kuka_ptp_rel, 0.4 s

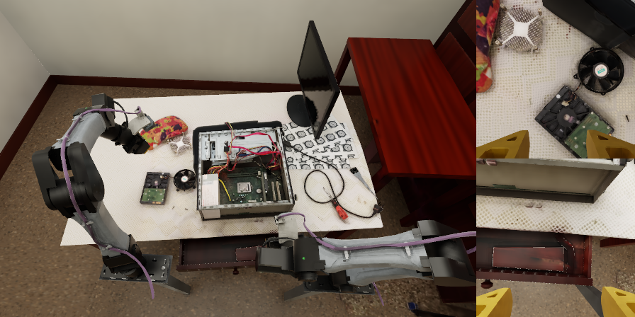R joints 89 67 34 -52 32 76, 91 -139 205, 53 6 -84, 18 -98 4, 54. L joints 16 107 82 -53 25 59, 397 351 245, 31 -35 -88, -72 -69 3, 32. Camera -110 -12 1003, 52 3 -85, 5 -100 0

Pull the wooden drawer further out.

R: PTP_REL {A1 7.92, A2 16.14, A3 0.38, A4 11.11, A5 1.27, A6 8.78}
R: GRIP(53.8)
L: PTP_REL {A1 -0.54, A2 9.27, A3 6.11, A4 -1.23, A5 1.75, A6 9.09}
L: GRIP(29.8)
